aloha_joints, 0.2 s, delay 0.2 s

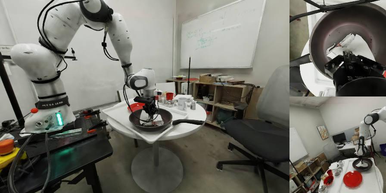R joints -15 38 0 -127 -3 166 -31, 515 -133 51, 1 -2 -100, -33 94 -2, 9. Camera 110 -711 415, 51 82 -28, 84 -54 -5
[-0.255, 0.669, -0.001, -2.212, -0.050, 2.899, -0.542, 0.11]

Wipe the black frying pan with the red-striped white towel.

[-0.294, 0.690, 0.022, -2.199, -0.043, 2.892, -0.577, 0.00]
